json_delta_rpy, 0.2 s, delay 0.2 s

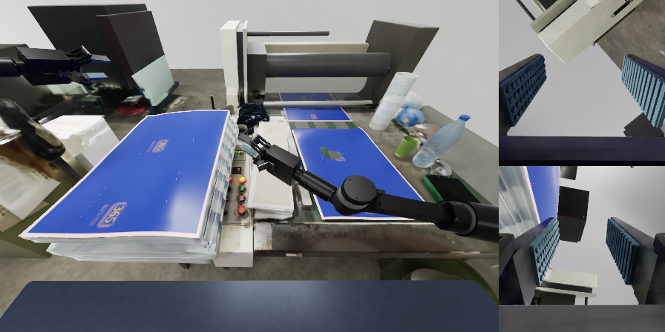R 574 21 299, 68 73 2, -14 11 98, 42. L 819 542 467, 88 -41 -23, 10 64 -76, 66. Base. Camera 110 1 647, 71 0 -70, 0 -100 -1

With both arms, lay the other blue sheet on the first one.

{"right": {"grip": 0.51}, "left": {"grip": 0.79}, "base": {"forward": 0.8, "left": 10.1, "turn_left": 0.0}}
